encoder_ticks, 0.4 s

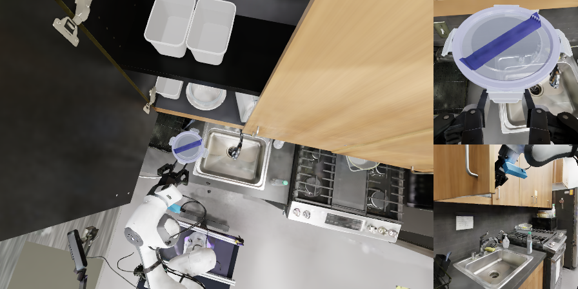R joints 31 -38 -1 -129 -34 129 45, 475 164 578, 72 -6 -69, -7 -100 1, 41. Camera 460 -4 1379, 18 5 -98, 27 -96 0
2400,1617,2033,576,1662,3516,2561,41

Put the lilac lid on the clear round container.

2314,1613,2106,665,1549,3576,2637,1
